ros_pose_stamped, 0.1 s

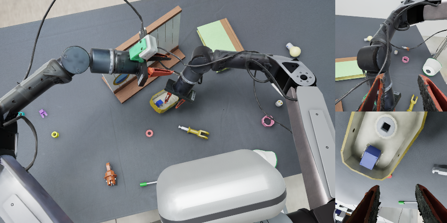R 436 -18 102, -24 45 -86, -58 -78 -24, 35. L 458 -8 380, -13 -92 -36, -99 10 10, 33. Camera 164 69 1029, 26 -7 -96, -25 -97 0
right_pose: {position: {x: 0.4356, y: -0.0176, z: 0.1025}, orientation: {x: -0.924, y: 0.278, z: 0.184, w: 0.186}}
right_gripper: {position: 0.0355}
left_pose: {position: {x: 0.4580, y: -0.0077, z: 0.3804}, orientation: {x: 0.574, y: -0.594, z: 0.346, w: 0.446}}
left_gripper: {position: 0.0335}

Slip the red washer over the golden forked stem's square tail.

right_pose: {position: {x: 0.4207, y: -0.0316, z: 0.1081}, orientation: {x: -0.958, y: 0.179, z: 0.125, w: 0.184}}
right_gripper: {position: 0.0364}
left_pose: {position: {x: 0.4576, y: -0.0076, z: 0.3771}, orientation: {x: 0.576, y: -0.591, z: 0.342, w: 0.449}}
left_gripper: {position: 0.0341}
